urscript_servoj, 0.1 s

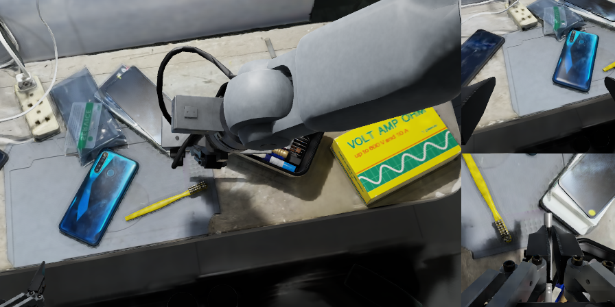R joints -132 -80 71 102 97 -24 4, 444 62 84, 22 30 -93, 97 -17 17, 7. L joints 120 -69 -71 -137 -27 29 28, 298 340 148, 79 -20 -58, -25 -97 -1, 98. Camera 117 55 956, 33 -6 -94, -17 -99 0
servoj([-2.2977, -1.3955, 1.2404, 1.7741, 1.6909, -0.4154, 0.0765]) # right
rq_move(237) # right
servoj([2.0946, -1.2013, -1.2321, -2.3907, -0.4657, 0.5018, 0.4910]) # left
rq_move(0) # left

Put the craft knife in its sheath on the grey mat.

servoj([-2.3109, -1.4377, 1.2829, 1.7809, 1.6236, -0.4339, 0.0434]) # right
rq_move(255) # right
